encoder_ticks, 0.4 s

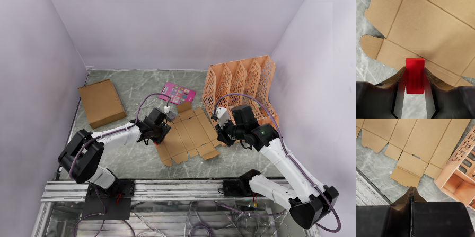R joints 27 53 51 -51 -14 -18, 186 -173 172, 41 48 -77, 77 -64 0, 0. L joints -40 84 46 -20 -1 0, 245 94 55, 41 -34 -84, -64 -76 0, 28. Camera -186 43 943, 52 -4 -85, -1 -100 4
2359,2651,2631,1465,1887,1847,0,1588,3009,2574,1826,2036,2046,28

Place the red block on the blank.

2359,2651,2631,1465,1887,1847,0,1537,3163,2778,1789,2092,2133,0
